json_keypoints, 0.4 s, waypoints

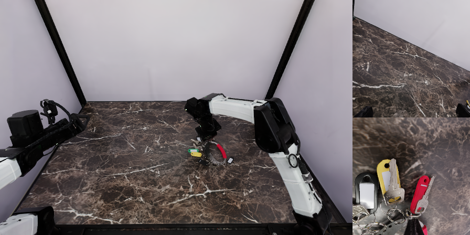R 404 -164 36, 24 -27 -93, 36 -87 34, 3. L 324 372 203, 91 -23 -34, -1 -84 54, 91. Camera -171 2 656, 76 0 -65, -1 -100 0
{"right": {"points": [375.3, -131.3, 147.8, 399.5, -153.9, 31.9, 407.6, -173.5, 39.6]}, "left": {"points": [215.0, 399.6, 243.4, 323.8, 325.4, 232.3, 325.0, 418.8, 172.7]}}

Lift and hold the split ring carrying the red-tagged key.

{"right": {"points": [376.0, -136.3, 169.1, 410.2, -163.3, 56.8, 417.0, -180.4, 64.8]}, "left": {"points": [215.0, 399.5, 243.6, 323.8, 325.3, 232.6, 325.1, 418.7, 173.0]}}
